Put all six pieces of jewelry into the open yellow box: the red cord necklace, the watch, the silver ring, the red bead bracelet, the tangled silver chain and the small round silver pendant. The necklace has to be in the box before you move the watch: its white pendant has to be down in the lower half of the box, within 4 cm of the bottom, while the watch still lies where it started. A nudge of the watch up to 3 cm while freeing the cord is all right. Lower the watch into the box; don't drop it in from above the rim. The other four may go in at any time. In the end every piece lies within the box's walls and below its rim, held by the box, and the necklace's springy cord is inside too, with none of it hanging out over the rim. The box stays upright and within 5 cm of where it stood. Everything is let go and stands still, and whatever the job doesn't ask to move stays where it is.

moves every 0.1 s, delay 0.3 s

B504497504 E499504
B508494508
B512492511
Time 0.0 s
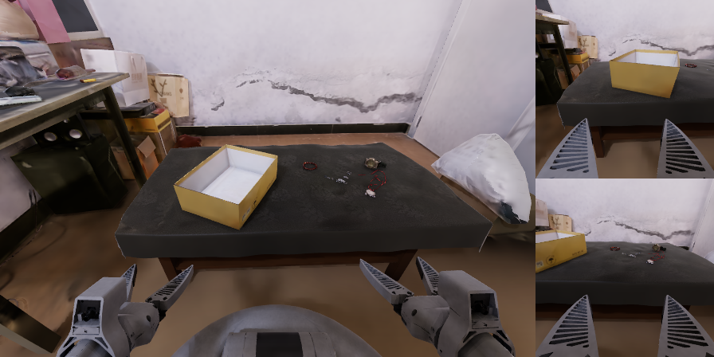C535 R570612323501539592600496500119e552559164 L439618323499542591600503499120e457559163 E500536

B516490513
B517489514
B518488514
B518488514
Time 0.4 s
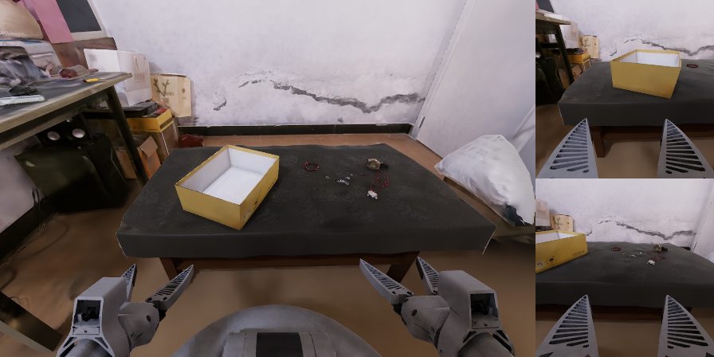C535 R570612325501539592600496501119e553559165 L439618323499542591600503500120e458559163 E500536

B518488514
B518488513
B518488513
B518488514
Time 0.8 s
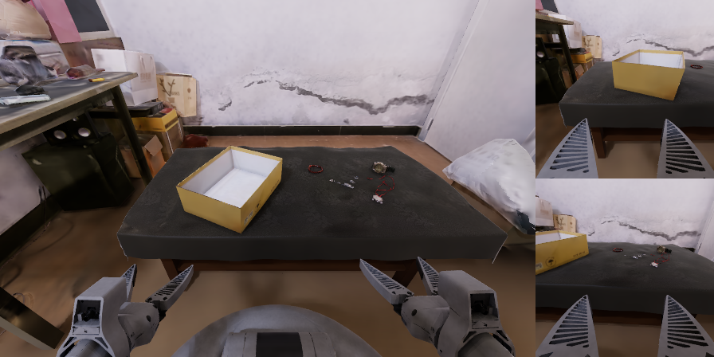C536 R569613325502539592600496500119e550560165 L438618325500542591600503499120e455560164 E500536

B518488514
B518488514
B518487514
B518487513
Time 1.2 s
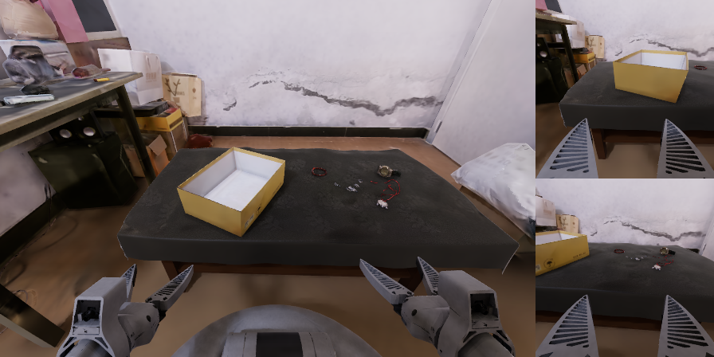C536 R568614328501539592600496501119e551561168 L437620327499542591600503500120e455561167 E500536

B518487513
B518488513
B518488514
B518488514
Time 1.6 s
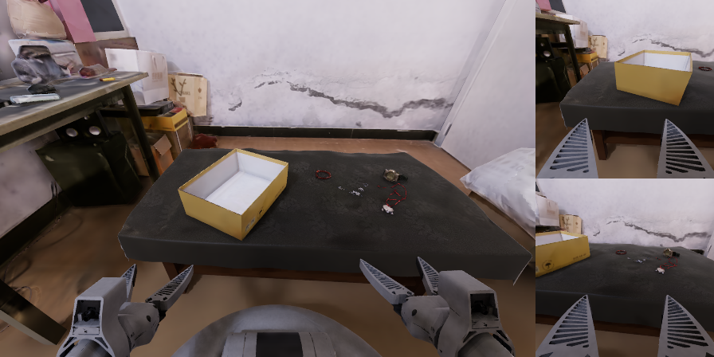C535 R570612324502539592600496500119e551559165 L439617324500542591600503499120e456559164 E500536

B518488514
B518488514
B517488514
B517488514
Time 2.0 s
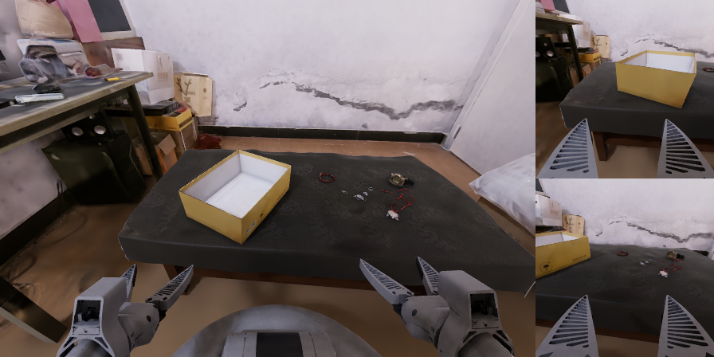C535 R568611330501539592600496501119e551558170 L437617329499542591600503500120e455558169 E500536

B517488513
B518488513
B518487513
B518487514
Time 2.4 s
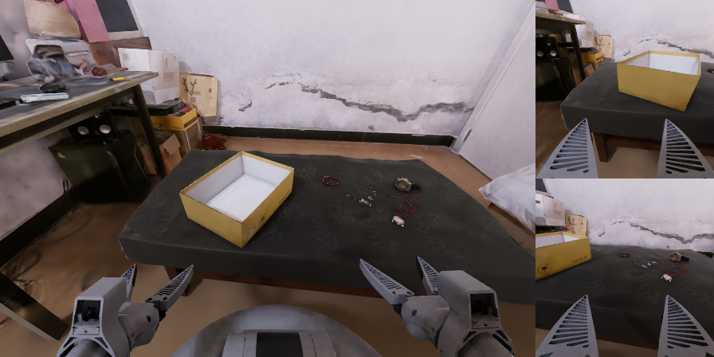C536 R573612325500539592600496501119e556559165 L441617323498542591600503500120e461559163 E500536

B518487514
B518488514
B518488514
B518488514
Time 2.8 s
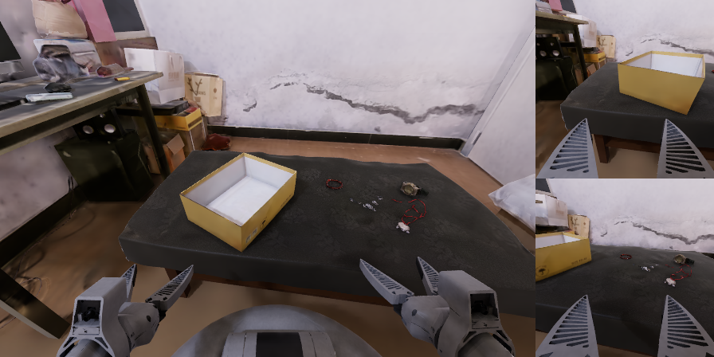C535 R570610326501539592600496501119e552557166 L438615324499542591600503500120e457557164 E500536

B518488514
B518488514
B518487513
B517487513
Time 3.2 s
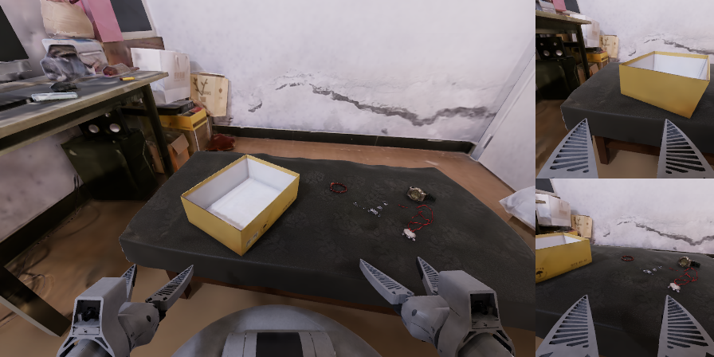C536 R575614327502539592600496500119e556561167 L444619326500542591600503499120e461561166 E500536

B517487513
B517488514
B518488514
B518488514
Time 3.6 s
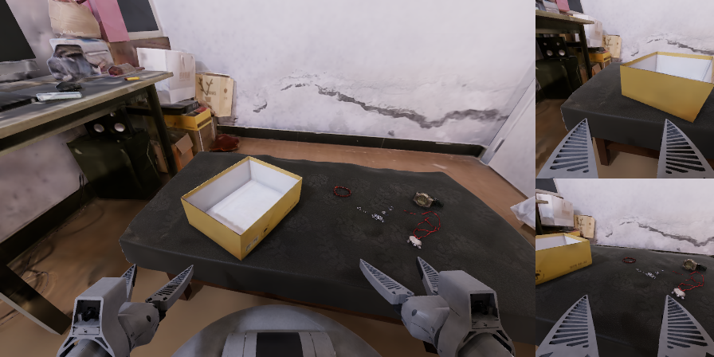C535 R570612325502539592600496500119e551559165 L439618324500542591600503499120e456559164 E500536

B518488513
B518487513
B518487513
B518487514
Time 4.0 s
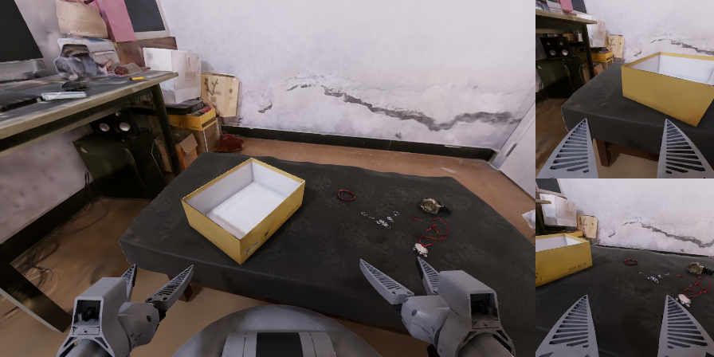C535 R571613325502539592600496500119e552560165 L440619324500542591600503499120e457560164 E500536

B517488514
B513490510
B509493506
B505496503
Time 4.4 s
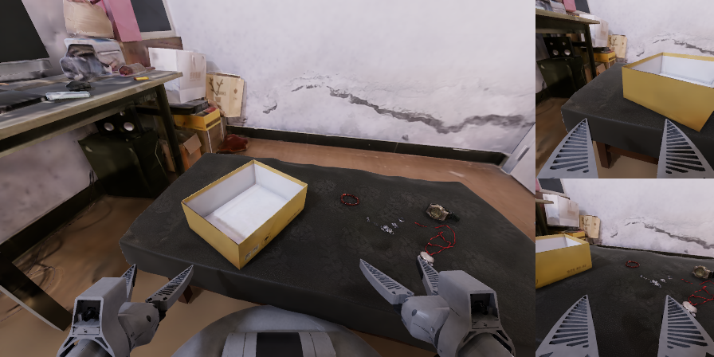C536 R572615326500539592600496501119e555562165 L441621324499542591600503500120e459562163 E500536

hold
hold
hold
hold
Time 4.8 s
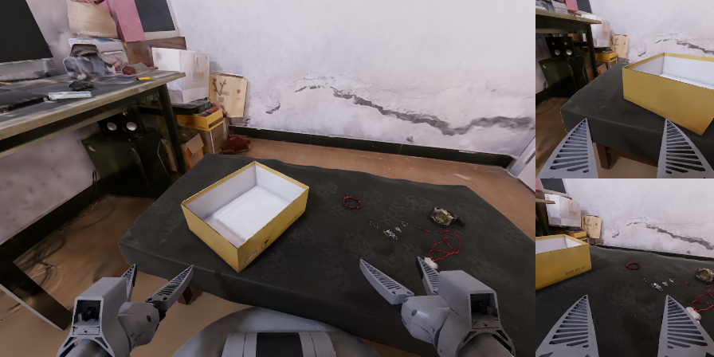C536 R572611323502539592600496499119e553559164 L441617324500542591600503498120e457558163 E500536

R501501506498497498460
R502502512496494496460
R501500520493490494460
R501500525492487492460
R500498529492486491461
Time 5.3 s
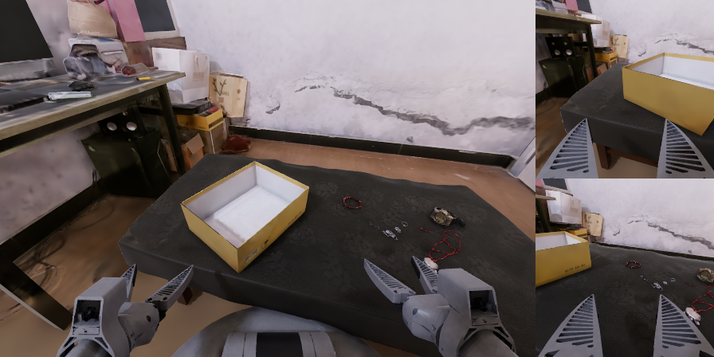C536 R573612325500542591600493503075e557565168 L441617324500542591600503498120e457558163 E500536

R501498530492486491485
R501496531493486491500
R503497531493486491500
R505498530492486490500
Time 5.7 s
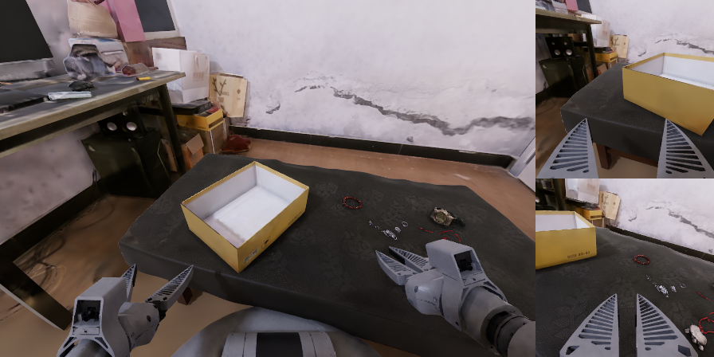C536 R574614334489555583596484523027e576585186 L441617324500542591600503498120e457558163 E500536

R507498530492487490500e568491579
R508498530492487489500
R510498530492487489500
R507499528491486490500
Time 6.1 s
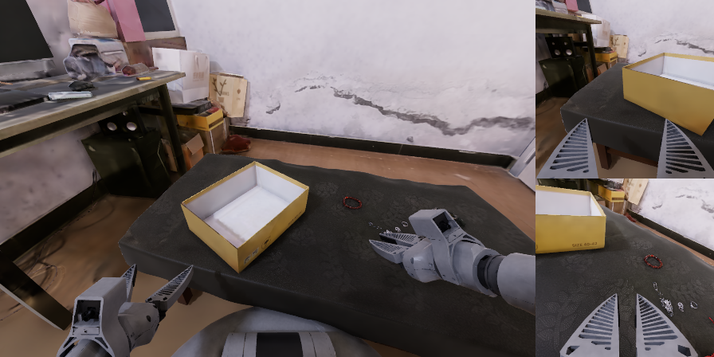C536 R574615344480567572587478544027e601592216 L441617324500542591600503498120e457558163 E500536

R509499529491487489500
R509497531492487489500
R510493533493487490500e530437549
R512491534493487490500e523437548
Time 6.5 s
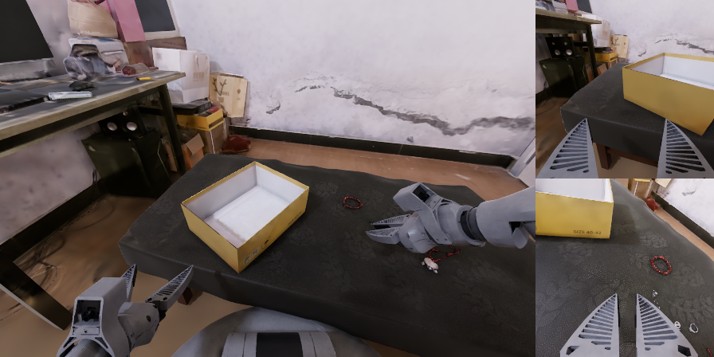C536 R576618353478579557573475563027e620578240 L441617324500542591600503498120e457558163 E500536

R517487537495488489500
R514482541496487490500
R512479546495486489500e488483557
R508479547494484490500e481486561
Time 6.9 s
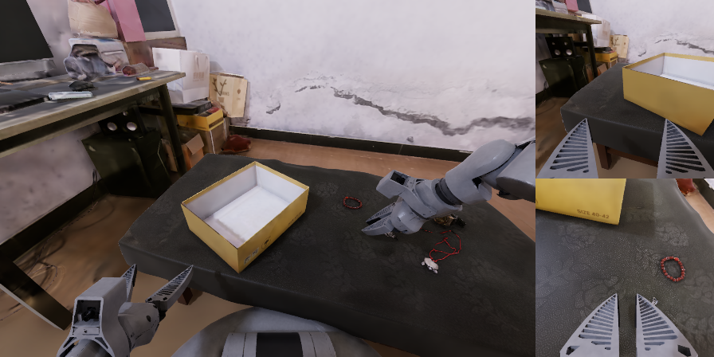C536 R577623360479590539557479579027e628561259 L441617324500542591600503498120e457558163 E500536

R505479546493483490500e476484561
R504479546494484490500e476475558
R500480543495485492500
R500482530499492495500
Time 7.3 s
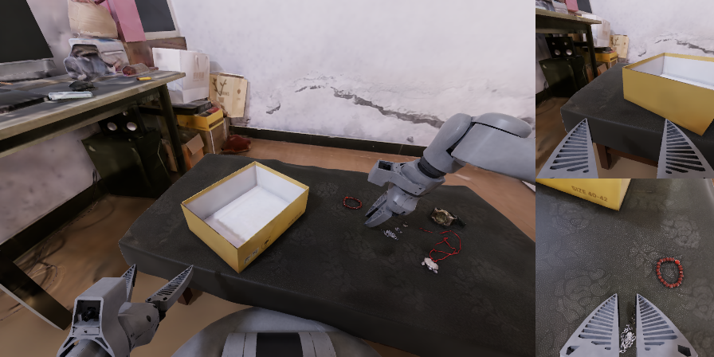C536 R582624371485596523538484591027e624554277 L441617324500542591600503498120e457558163 E500536

R499481528500493496500
R501495519496491495500e483470526
R500491523496491496500
R498486521500495498500
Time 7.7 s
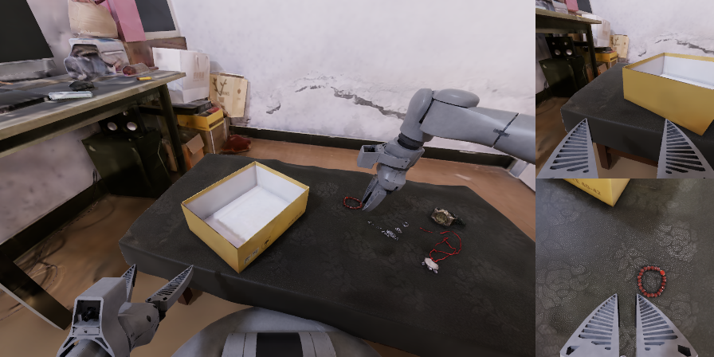C536 R583622381492599514523489597027e616545293 L441617324500542591600503498120e457558163 E500536

R497492513499496498500
R500500508497495497500e486485514
R499497511498495497500
R498494512499496498500
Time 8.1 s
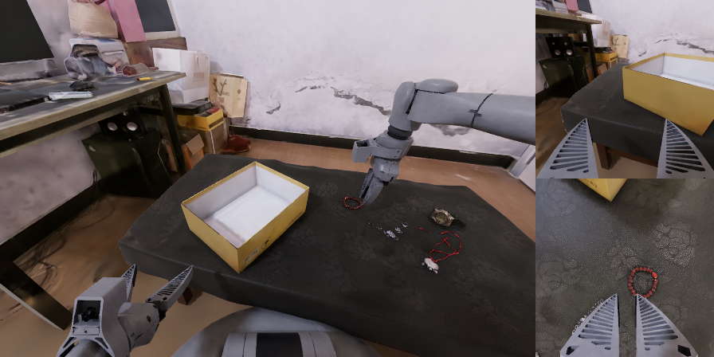C536 R584621387496600508515492599027e611537301 L441617324500542591600503498120e457558163 E500536

R498498507498497499500
R498498507498497499500
R499498507499496498500
R499497507499496498500
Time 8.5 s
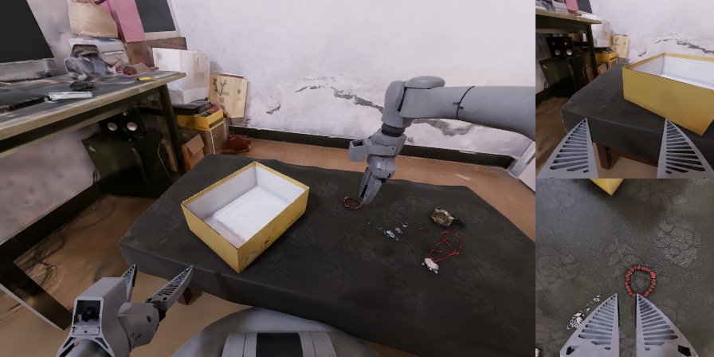C536 R585621390499600505509496599027e605534306 L441617324500542591600503498120e457558163 E500536

R498498503
R498497503
hold
hold
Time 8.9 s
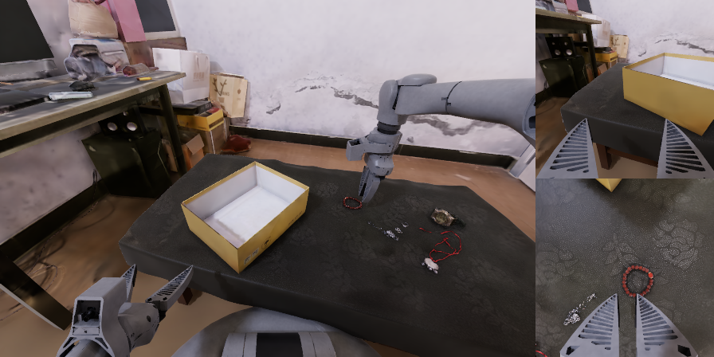C536 R585620392501600503505497600027e602532308 L441617324500542591600503498120e457558163 E500536

hold
hold
hold
hold
R497504498
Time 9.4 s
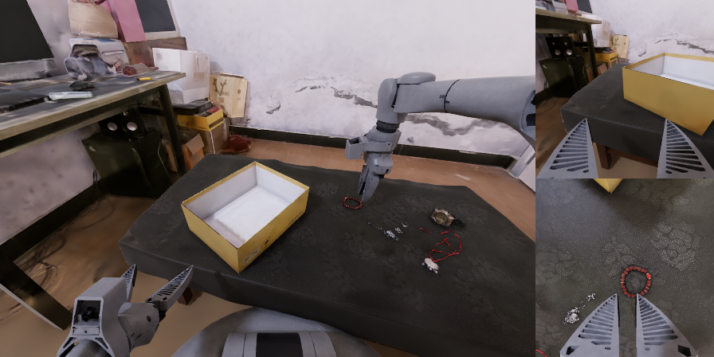C536 R584620392501600503505497600027e601531309 L441617324500542591600503498120e457558163 E500536

R494507497
R491513495
R490518494e499496501
R492517494e498494501
R494507501
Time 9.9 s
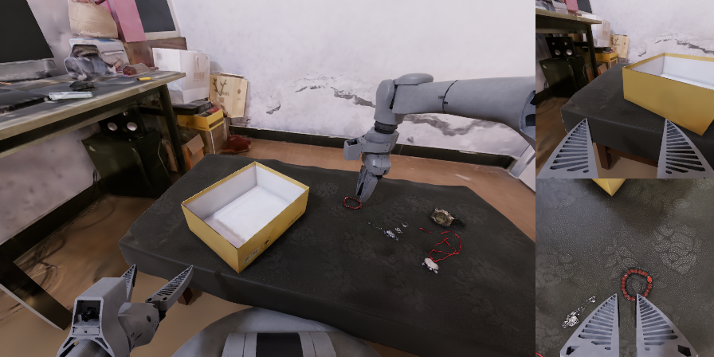C536 R582622392501600503504497600027e601531309 L441617324500542591600503498120e457558163 E500536

R496507501
R499510499
R499511498
R499510498e496496502
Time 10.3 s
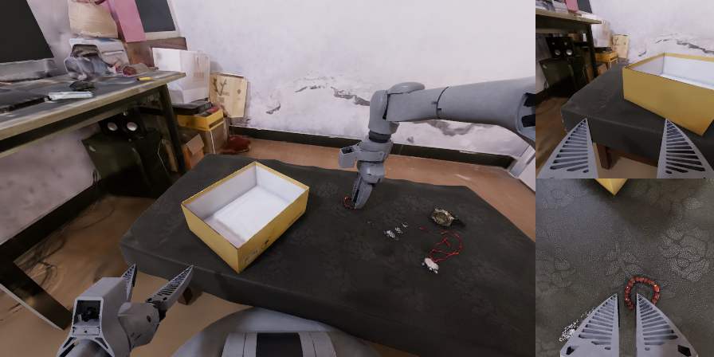C536 R580627390501600503505497600027e601530309 L441617324500542591600503498120e457558163 E500536

R500508498e496494502
R499499504
R499501503
R500504501
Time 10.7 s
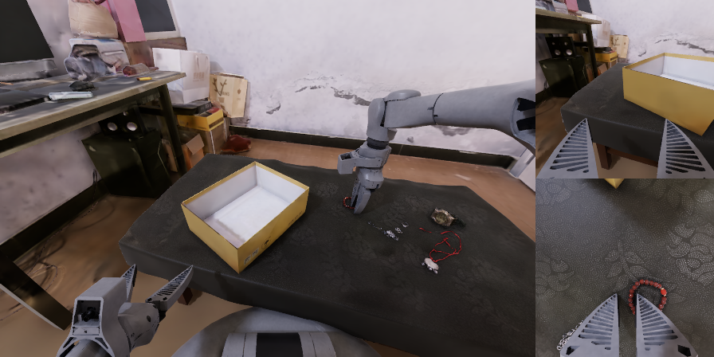C536 R580631389501600502505498600027e601530309 L441617324500542591600503498120e457558163 E500536

R500505500
R499505499e496496502
R499504499e496495502
R500500500 B500500500
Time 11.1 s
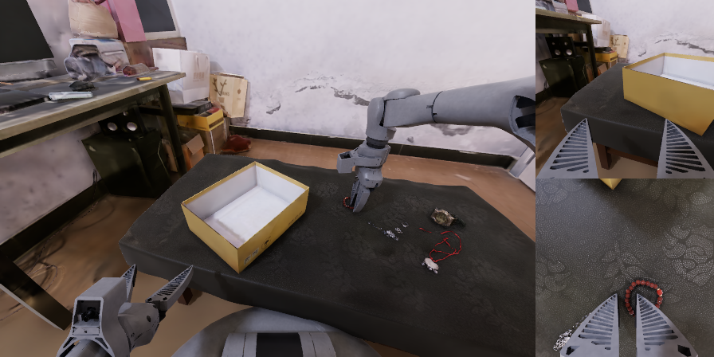C536 R579631390501600503505497600027e600530309 L441617324500542591600503498120e457558163 E500536

R500500500
R502502500
R502501501
R502500501
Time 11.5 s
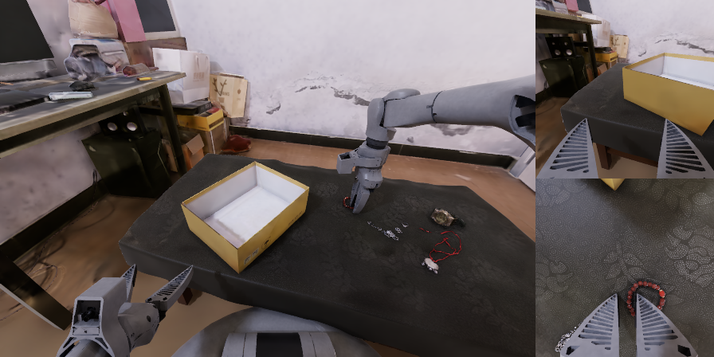C536 R579632389500600502505498600027e600529309 L441617324500542591600503498120e457558163 E500536

R502500501
R502501501
R501502501
R500502500
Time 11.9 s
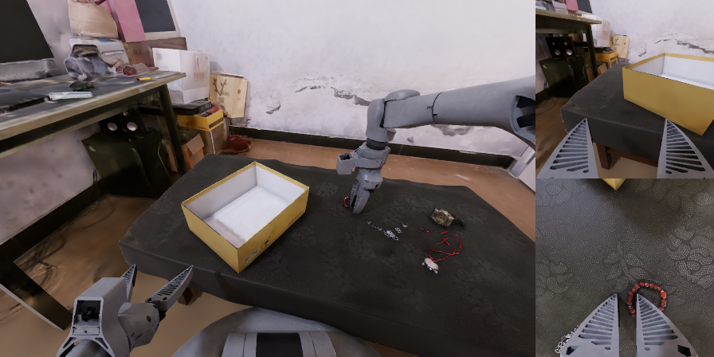C536 R579632389501600502505498600027e600529309 L441617324500542591600503498120e457558163 E500536

hold
hold
hold
hold
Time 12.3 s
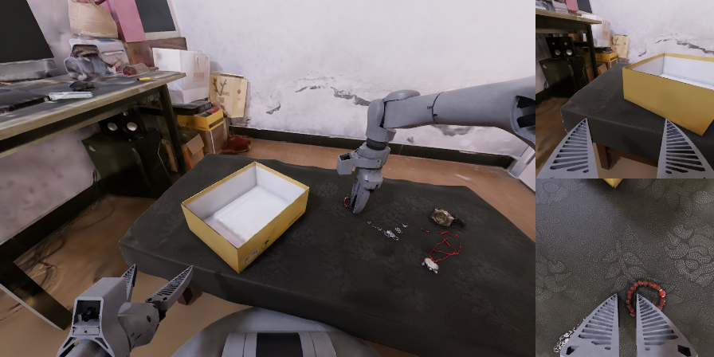C536 R579632389501600503505497600027e600529309 L441617324500542591600503498120e457558163 E500536

R500502500
R500504500
R500503500
R500503500
R501503500
R501503499
R500503499
R500503500
R500503500
R500503499
R501503499499500500495
R501503500499500500495
R500503500500500500491
R500502498500500500491
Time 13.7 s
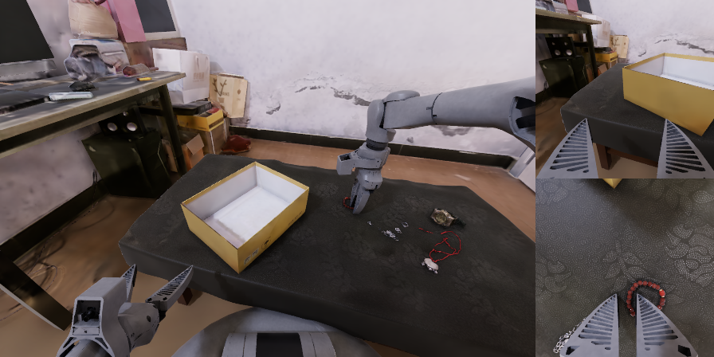C536 R579632389501600502505498600026e600530309 L441617324500542591600503498120e457558163 E500536

R500502499500500500491
R500499499500500500492
R501498499500500500493
R501498500500500500495
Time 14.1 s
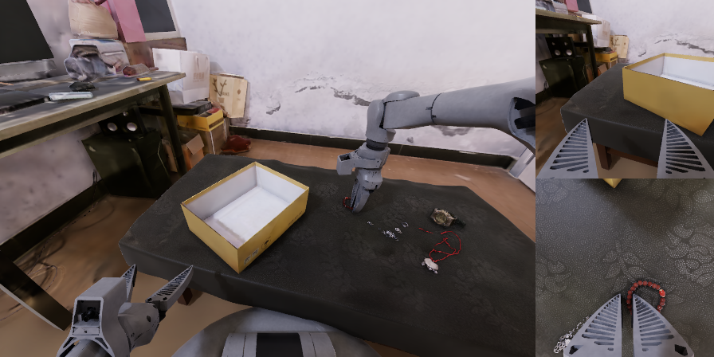C536 R579632389501600502505498600014e600530309 L441617324500542591600503498120e457558163 E500536

R501498500500500500495
R501499500500500500495
R501499500500500500495
R500499500500500500495
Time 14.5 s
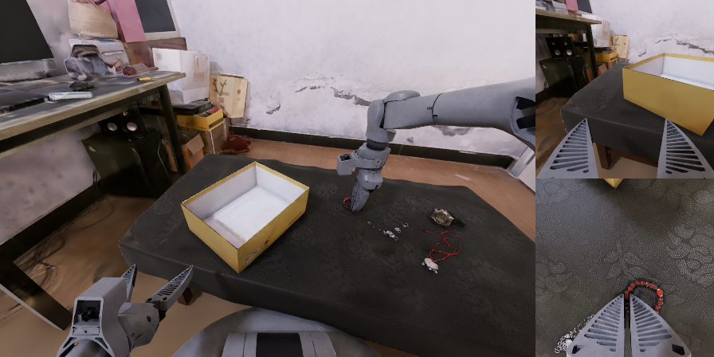C536 R579632389501600502505498600005e601530309 L441617324500542591600503498120e457558163 E500536

hold
R500493500499500500505
R500486500
R499471502
R499460502
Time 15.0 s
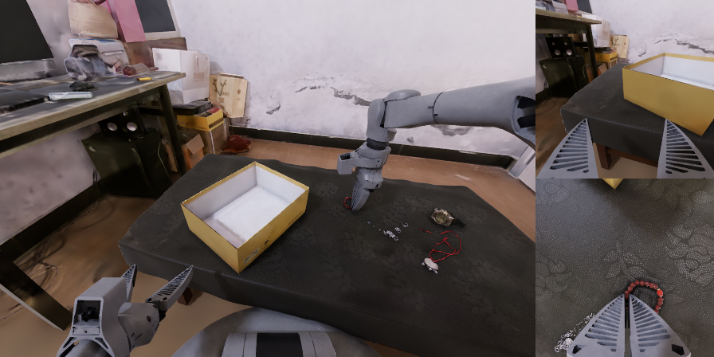C536 R580631389501600502505498600004e601528309 L441617324500542591600503498120e457558163 E500536

R500473502
R501490502e501489499
Re500494499
R497497503
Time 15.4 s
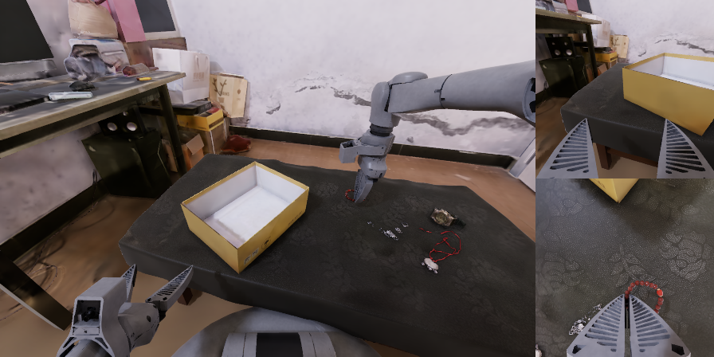C536 R579620389500600502505498600004e601524309 L441617324500542591600503498119e457558163 E500536

R497498502
R497499502
R498500501
R498500500
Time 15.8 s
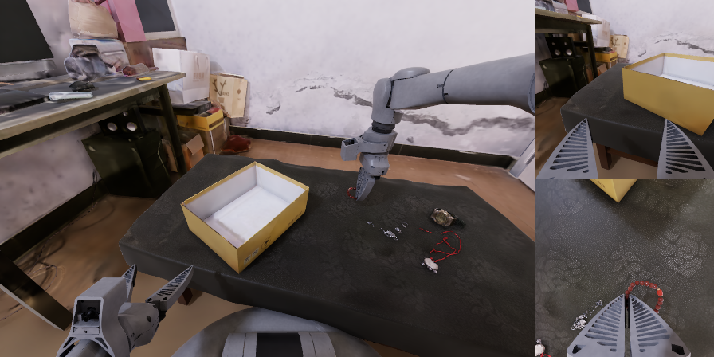C536 R580620389501600501505498600004e601522309 L441617324500542591600503498119e457558163 E500536

hold
R489493497502500500500
R481485494504501500500
R471476489506501501500
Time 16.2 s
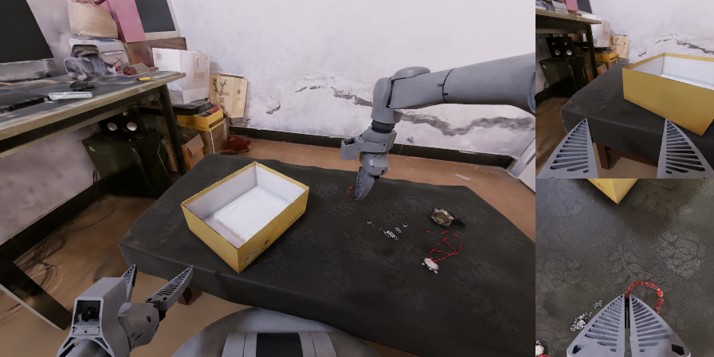C536 R580620389501600502505498600004e601521308 L441617324500542591600503498119e457558163 E500536

R465470487507501501500
R462467486508502501500
R462468486508502501500e502474493
R466475487506501500500e497480497
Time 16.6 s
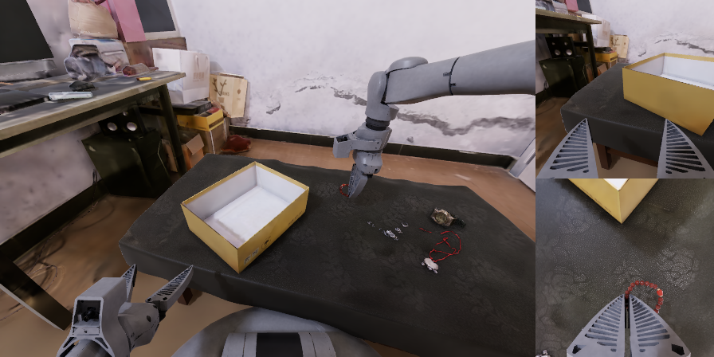C536 R568612385500600509506491599004e604515306 L441617324500542591600503498119e457558163 E500536

R470480489504501500500
R473485489503501500500
R473488488
R470489488502501500500
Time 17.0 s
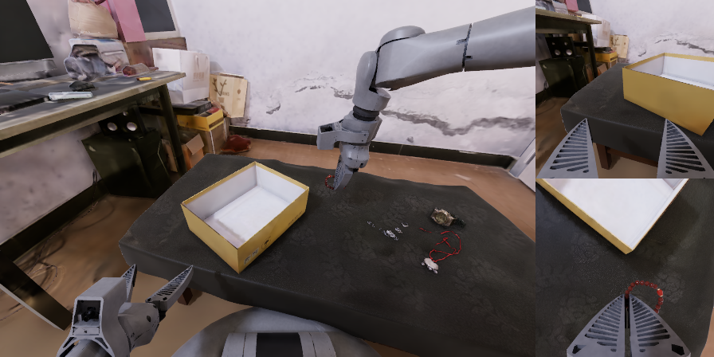C536 R552601380498598518508483598004e604507304 L441617324500542591600503498119e457558163 E500536

R471491489
R471495487500501500500
R469498486
R471500486500501500500
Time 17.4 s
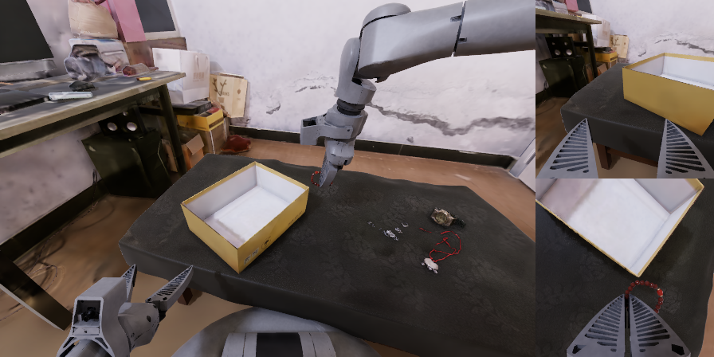C536 R540596376497598521509479597004e599505306 L441617324500542591600503498119e457558163 E500536

R471501486499501500500
R470503485498501500500
R470503487
R470503487498501500500e475495507
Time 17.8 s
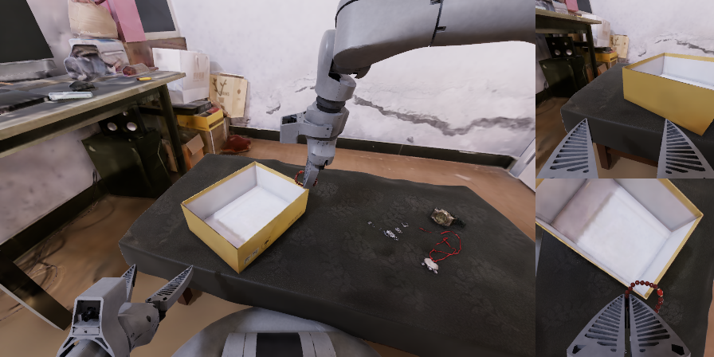C536 R527594371496598521511480597004e592504310 L441617324500542591600503498119e457558163 E500536

R468503486498502501500e473493506
R470499491
R470499490499501500500
R469503487
